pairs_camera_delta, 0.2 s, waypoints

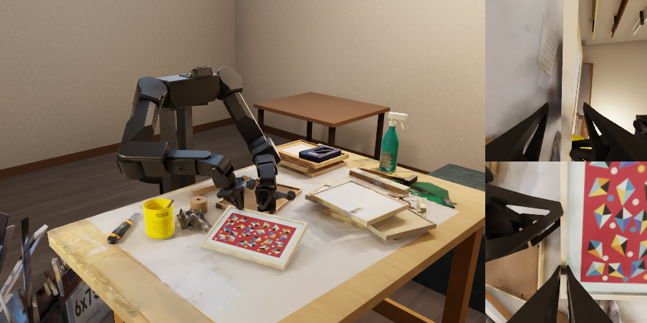R -8 159 1680, 41 82 39, -43 55 -71, 9. L 74 181 1667, -15 64 -76, -13 -77 -62, 55. Camera 806, 0 -94 -34

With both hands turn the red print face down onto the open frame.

R: position x=+1 y=+0 z=+0 rotation rx=+0.3 ry=-0.1 rz=+0.3 grip=-9 | L: position x=-5 y=+6 z=-6 rotation rx=-0.1 ry=+0.8 rz=-0.5 grip=+2
